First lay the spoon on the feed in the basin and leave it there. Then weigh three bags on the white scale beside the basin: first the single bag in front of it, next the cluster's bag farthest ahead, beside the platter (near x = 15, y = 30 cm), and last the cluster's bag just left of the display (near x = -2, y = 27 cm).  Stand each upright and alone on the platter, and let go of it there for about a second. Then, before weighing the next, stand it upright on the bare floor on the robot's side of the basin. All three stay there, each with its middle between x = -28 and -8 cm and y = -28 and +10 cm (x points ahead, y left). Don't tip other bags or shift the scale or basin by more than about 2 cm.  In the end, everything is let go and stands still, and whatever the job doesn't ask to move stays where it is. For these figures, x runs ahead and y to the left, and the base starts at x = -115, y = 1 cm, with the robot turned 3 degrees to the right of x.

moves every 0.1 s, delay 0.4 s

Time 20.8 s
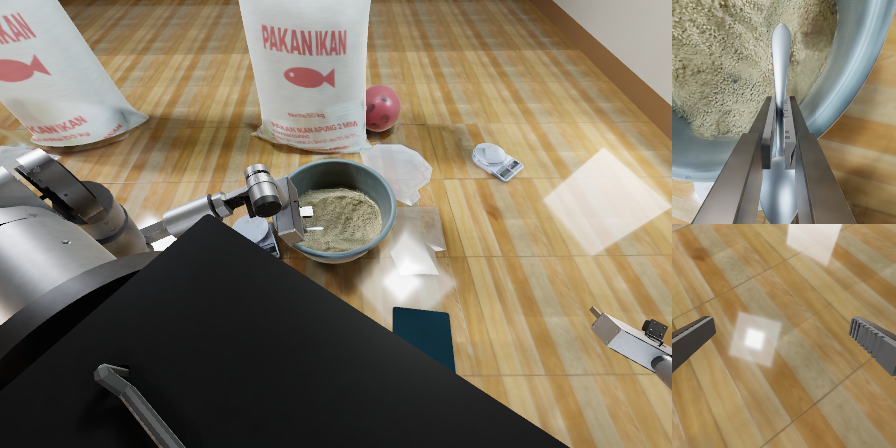C555 R662674300539568562582504443092e595631192 L477684374520596522519518404006e402623322 E534554

L512550522
L508555511
L505552506
L504546504
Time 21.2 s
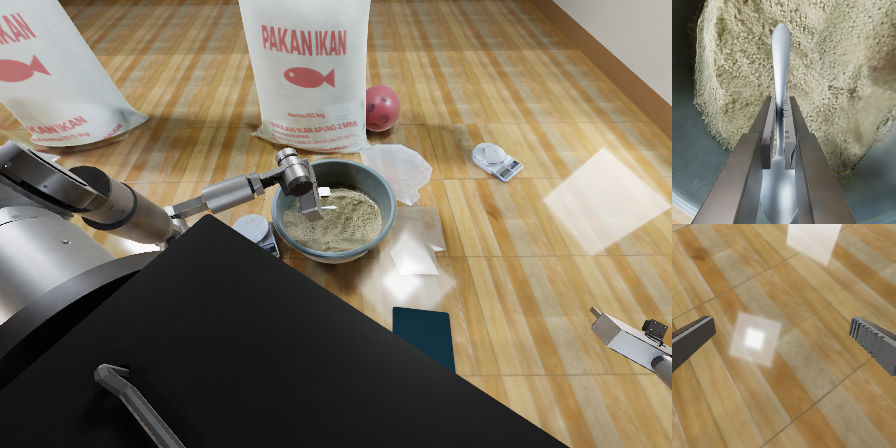C555 R662674300539568562582504443092e595631192 L486688395518594528520524405006e415620333 E534554

L504533503
L503522502
L501517501
L501515500
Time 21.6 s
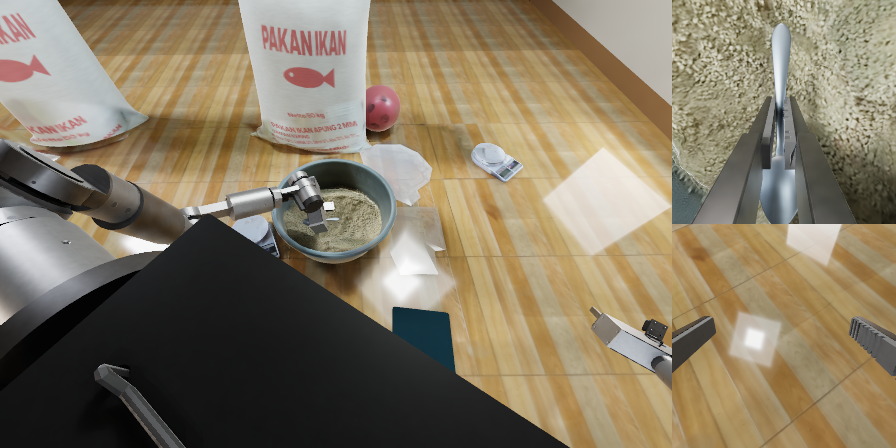C555 R662674300539568562582504443092e595631192 L488715401516595527520524405006e426620333 E534554

L501508500
hold
hold
hold
